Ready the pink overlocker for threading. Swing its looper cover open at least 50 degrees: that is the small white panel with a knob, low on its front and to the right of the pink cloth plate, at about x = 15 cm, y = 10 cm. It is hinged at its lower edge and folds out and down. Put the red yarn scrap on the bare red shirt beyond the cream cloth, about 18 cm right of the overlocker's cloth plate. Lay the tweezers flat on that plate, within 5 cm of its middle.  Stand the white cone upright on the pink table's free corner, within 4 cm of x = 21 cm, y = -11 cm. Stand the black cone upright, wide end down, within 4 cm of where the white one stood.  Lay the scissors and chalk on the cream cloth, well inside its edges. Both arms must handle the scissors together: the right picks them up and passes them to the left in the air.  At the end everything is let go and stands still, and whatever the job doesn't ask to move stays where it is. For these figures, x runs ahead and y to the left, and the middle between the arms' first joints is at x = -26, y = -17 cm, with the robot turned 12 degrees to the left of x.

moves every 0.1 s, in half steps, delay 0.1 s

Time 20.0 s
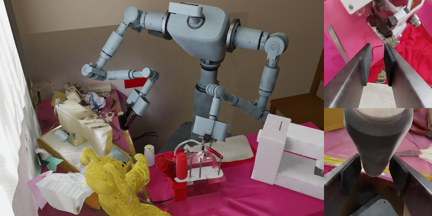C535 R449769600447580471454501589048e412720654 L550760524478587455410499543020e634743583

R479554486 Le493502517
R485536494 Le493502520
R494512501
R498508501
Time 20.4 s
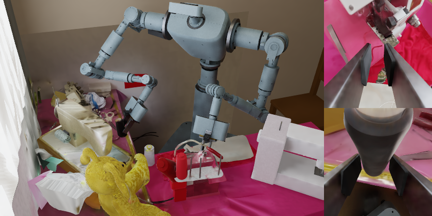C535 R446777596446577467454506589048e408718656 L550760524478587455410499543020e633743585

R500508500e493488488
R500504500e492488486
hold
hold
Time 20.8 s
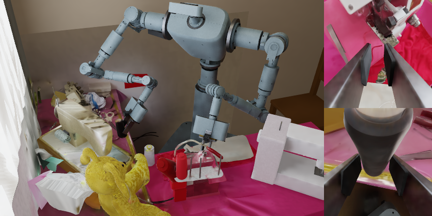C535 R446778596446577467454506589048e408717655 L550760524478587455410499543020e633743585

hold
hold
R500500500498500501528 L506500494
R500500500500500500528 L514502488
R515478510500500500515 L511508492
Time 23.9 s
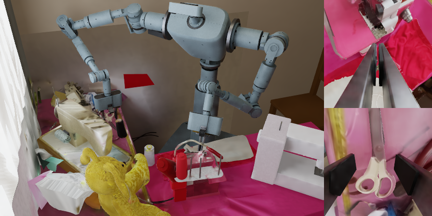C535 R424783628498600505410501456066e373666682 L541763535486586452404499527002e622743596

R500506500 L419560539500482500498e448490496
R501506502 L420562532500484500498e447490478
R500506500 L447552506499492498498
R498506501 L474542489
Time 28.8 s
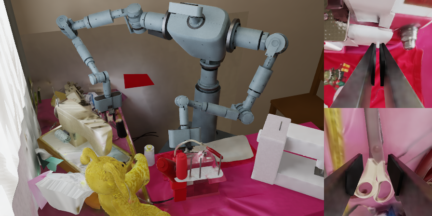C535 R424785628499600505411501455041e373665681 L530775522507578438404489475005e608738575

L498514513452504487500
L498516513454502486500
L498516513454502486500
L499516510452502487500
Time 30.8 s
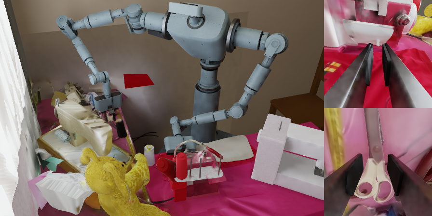C535 R424785628499600505411501455041e373665681 L530780525514519403402489483014e598735584

L498484517511494478500
L491474539520496491500
L487466557527498504500
L497444531526500506500
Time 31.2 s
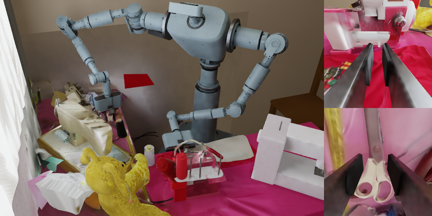C535 R424785628499600505411501455041e373665681 L529776530520529406402501480014e597735584

L505424502524500507500
L513446466519500506500e519500442
L514474442514500504500e522498436
L514496449508500502500
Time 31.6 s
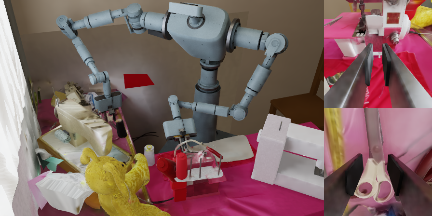C535 R424785628499600505411501455041e373665681 L531764528518546413402501480014e601736577

L511514465
L504522486
L500522504
L499520510
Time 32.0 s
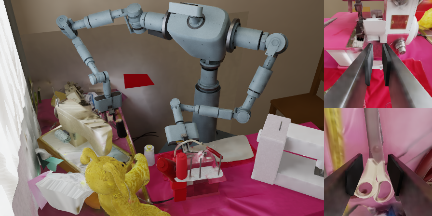C535 R424785628499600505411501455041e373665681 L532767523518547414402500480014e603736573

L499520510
L498512505e496498493
Le499496489
hold
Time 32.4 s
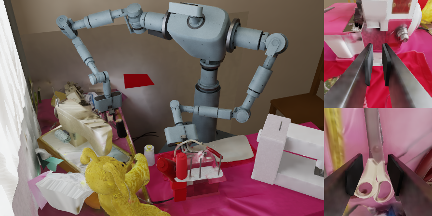C535 R424785628499600505411501455041e373665681 L532771526518548414402500480014e603736574

hold
hold
hold
hold
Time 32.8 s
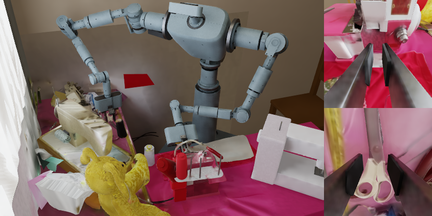C535 R424785628499600505411501455041e373665681 L531771526517548414402500480014e602736574

R496474509 L496472514504500500500
R492446518500498500490 L492446527507502501500
R544452517502484495490 L477450533532504508504
R599468515502472492490 L468462533554506512500
R621476505501472490490 L464464531559506513506
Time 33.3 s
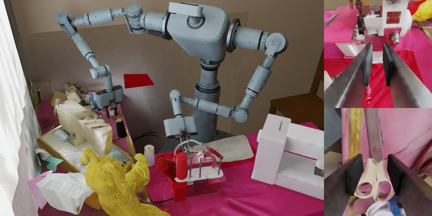C535 R434776632501600506416504446041e373663679 L528761532513567427401501483017e599734573

R625480496499476489490 L466468530561508512505
R622480473495492491490 L468470529561506512506e461476474
R615480452491508491490 L466468530559506513505e459470466
R603482430485520492490 L462466527559506513505
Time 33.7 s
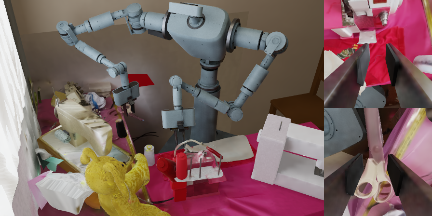C535 R456772628507600504420508440041e376670663 L522756538505592460401500488026e592730571

R592486418484528495490 L462466530559506513500
R585486409481534494490 L460466535559506512506
R579486403479540495490 L457466539560504511505e465462453
R578486401481540494490e563544418 L448468551560500511505e476460435
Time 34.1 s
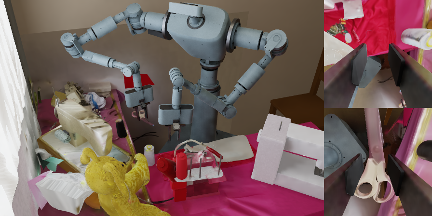C535 R475768610509599489408504461041e386681646 L514749547495600506400496492035e582724567

R580486400481540494490e572542418 L440468557558498507500
R565488415485534497490 L431484574543494500500
R556490431486528496490 L422498588528488494500e483466464
R531494465492514498490 L449520571513494495500e496484480
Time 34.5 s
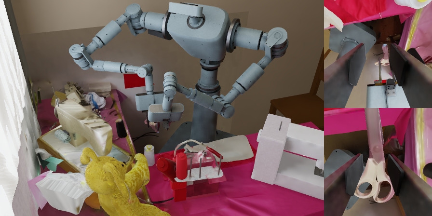C535 R490766588505596472400503492041e399689631 L497744566491589545401498485039e577716558

R511498494 L480540543504498498500
L492528523
Re499490494 L499508507
Re501490493
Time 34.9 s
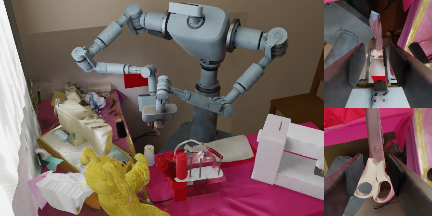C535 R492765587506596471400504493041e402691628 L494750571492588547401499484039e577716558

hold
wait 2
L499520510
L494542519500496500500
L496544522
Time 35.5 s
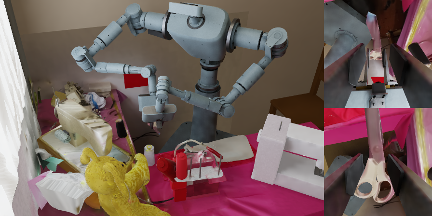C535 R492765587506596471400504493041e402690628 L493753573490588546401498483039e578717558

L498540522e522508481
L499522512500500500466e517500473
L504508495497500499466
L499500498500500500484
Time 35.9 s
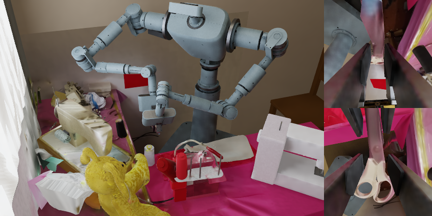C535 R492765587506595471400504493041e402690628 L493759576491588547402499482021e581718557

L500500500500500500487
L500500500500500500487
L500500500500500500487
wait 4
R500500500500500500524
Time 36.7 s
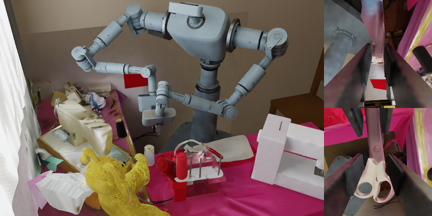C535 R492765587506595471400504493041e402690628 L493759575491588547402499482020e581718557

R500500500500500500524
R500500500500500500512
hold
hold
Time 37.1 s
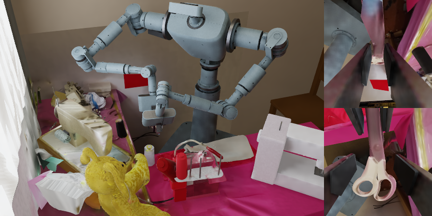C535 R492765587506595471400504493064e402690628 L493759575491588546402499482020e581718557

hold
R497472506498502501500
R493442513497504504500
R471472475483520518500 L542506498504524495490e514488458
R451512435467536531500 L585514493510548493490e522480440
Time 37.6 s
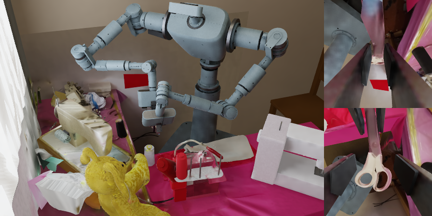C535 R487759585496593464400496502064e405689624 L496759577495587549400500491020e582718555

R437524434463538533500 L608518480510560490490
R426526440463538532500e551522472 L618520482512566489490
R404514465462530523500e499504503 L618522482513568491490
R387500488464518513500 L618522484512568489490
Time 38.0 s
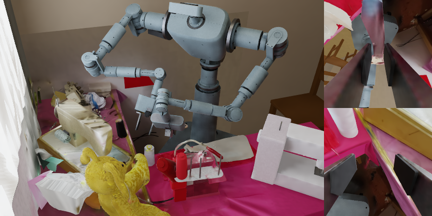C535 R473763573466578447407480530064e412692620 L518763573523583551406505534020e585715547

R373492509467512506500 L619520485512568489490
R372486524471506502500 L619522485512568489490e524504482
R374482532475502500500 L619522485512568489490e531508486
R373478534475500500500 L622522482512570489490
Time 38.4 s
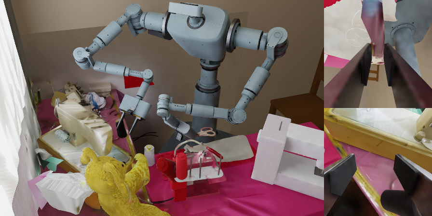C535 R447761575460562433410487542064e396686634 L545768569554575537438506578020e589716544

R372478537476498497500e412420602 L618524484512568489490
R371480538476498497500e424416607 L617524485512566489490
R388480533479500500500 L578536489508544493490
R405484531484500500500 L541550496504522495490
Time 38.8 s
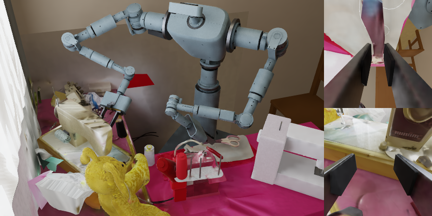C535 R419756583462548421409498542064e378671656 L571774566573568510486500599020e598720543

R448490517491500500500 L518538499501508497490
R483498507 L504522500
L502510499
Re501494490
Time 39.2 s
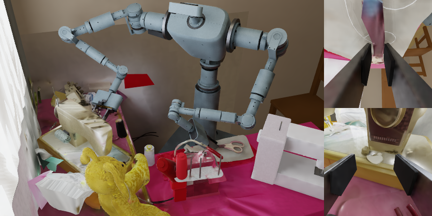C535 R412755585462545419409500542064e375666664 L573780566573568508490500599020e600721543

Re500494491
hold
hold
hold
R488510477500496500500 L500500500500500500520
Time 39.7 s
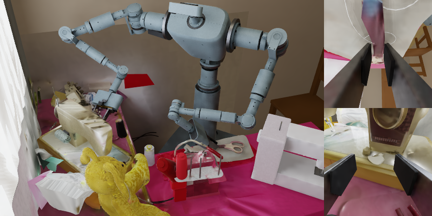C535 R413755585462544419409500542064e375666663 L573780566573567508490500599020e600721543

R475520454500492500500 L500500500500500500520
R471520450 L498470496500502500508
R474522452 L496440493
R487516471 L484424461502514504500
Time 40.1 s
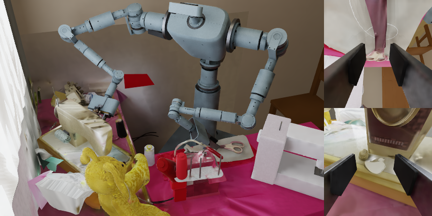C535 R408759576466544417408500538064e375664662 L574776565574566507490500600039e600720542

R496506488 L472414431501524506500
R500506496 L465412419498526505500
R499506498 L465412414498528505500
R499504498 L469424426498524505500e478456468
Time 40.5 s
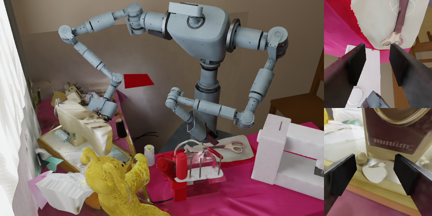C535 R407761573465544417408500539064e376665659 L567755548572569493511499599039e595711534

R499504498e503496485 L474436439498518505500e482464476
R499504498500500500460e503496485 L487468471499508503500
R502500499500500500460 L496492493
R502500499500500500470
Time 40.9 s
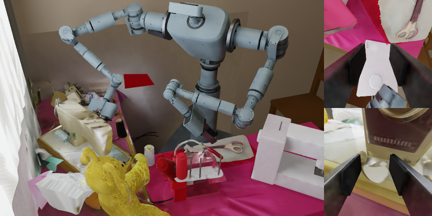C535 R407761573465544417408500539046e376665658 L564746540570570486519500598039e592704529

R500500500500500500473
R500500500500500500473
R500500500500500500473
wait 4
R515480510
R531460520500498500490
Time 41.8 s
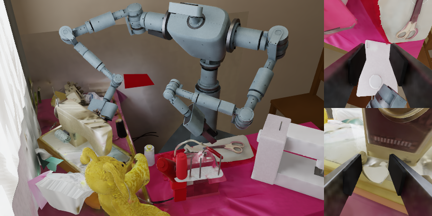C535 R407761573465544417408500539045e376665657 L564746540570570486519500598039e592704529

R575468505499494498490
R610482488500490500490
R627500479502488499490
R628512476499488498490
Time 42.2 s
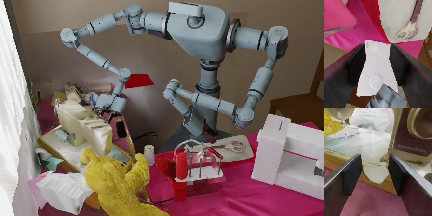C535 R424755573469543416406499534045e380668650 L564746540570570486519500598039e592704529

R628520476499486498490
R626524477502486499490
R615522477501488497490
R604520478499490498490e564546442
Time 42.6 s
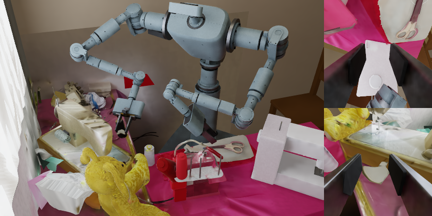C535 R453759567478544413403500524045e394683634 L564746540570570486519500598039e592704529

R600522480500490500490e570544444
R609522479500488500490
R615522481500488500490
R624522481501488497490
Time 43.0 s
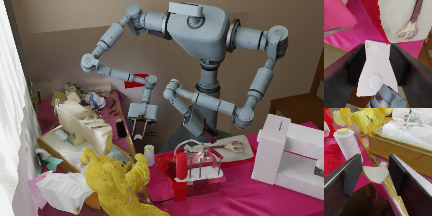C535 R476764563485544411401499516045e409694624 L564746540570570486519500598039e592704529

R626520482501488497490
R625518483500488500490
R628516485500486500490
R628516488500486500490
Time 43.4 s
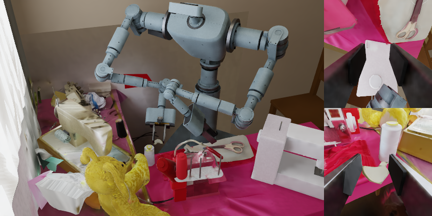C535 R503768559494544410400500507045e427703617 L564746540570570486519500598039e592704529

R626514489500488500490
R628512488499488498490
R629510490499486498490
R627508491500486500490e575542516
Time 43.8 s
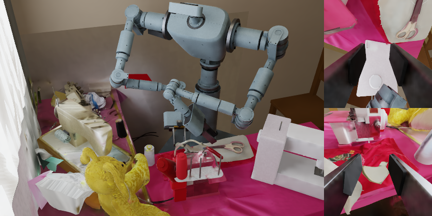C535 R526771556502544410400500498045e444709614 L564746540570570486519500598039e592704529

R626508493502486499490e574548528
R622514495502488499490
R625510492500488500490
R628508492499488498490e584534534
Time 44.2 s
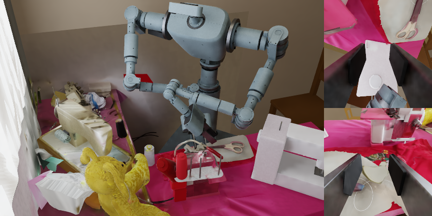C535 R557773554512544411401500487045e462717618 L564746540570570486519500598039e592704529

R596516484499490498490e561540546
R559530479
R526528486
R508520493e506526536
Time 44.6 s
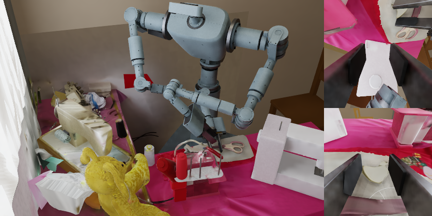C535 R572778550517544412402500482045e474722624 L564746540570570486519500598039e592704529

R501512497e495526532
R497508504
hold
hold
